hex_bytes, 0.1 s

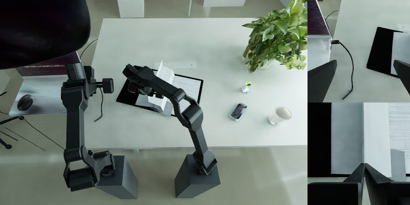R -34 746 561, 15 90 41, 96 -3 -29, 0. L -272 600 506, -2 64 77, 100 1 2, 86. Camera 876, -1 83 55, 100 1 0

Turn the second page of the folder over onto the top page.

7EE7CA82D7F17F57F9FFF800800800800800800000
